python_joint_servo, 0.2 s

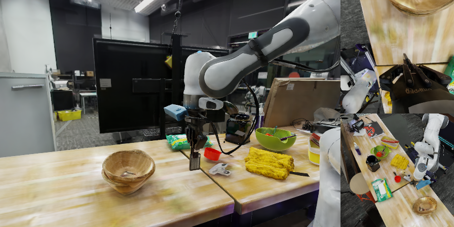R joints 27 -22 -1 -145 -2 124 134, 371 180 95, 0 0 -100, 95 -30 0, 10. Camera -55 590 352, 80 -57 -19, -58 -82 1
arm.servo_j([0.477, -0.382, -0.021, -2.537, -0.033, 2.167, 2.346])
arm.gripper.move(0.010)

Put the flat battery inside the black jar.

arm.servo_j([0.437, -0.330, -0.050, -2.419, -0.039, 2.104, 2.253])
arm.gripper.move(0.000)
